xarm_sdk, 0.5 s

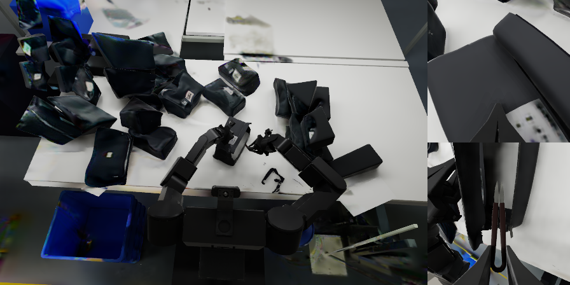R 458 -131 145, 13 68 -72, -30 -66 -68, 15. L 573 -34 94, 50 -59 -63, -78 -62 -3, 0. Camera -149 20 1331, 47 3 -88, 6 -100 -1
right.set_servo_cartesian([458.1, -130.6, 144.9, -136.4, 7.1, -18.0])
right.set_gripper_position(130)
left.set_servo_cartesian([572.6, -34.1, 94.3, -177.0, -50.5, -53.8])
left.set_gripper_position(0)

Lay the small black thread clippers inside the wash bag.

right.set_servo_cartesian([477.2, -91.1, 97.8, -136.4, 7.2, -17.9])
right.set_gripper_position(0)
left.set_servo_cartesian([563.6, -23.7, 67.8, -178.5, -47.5, -52.0])
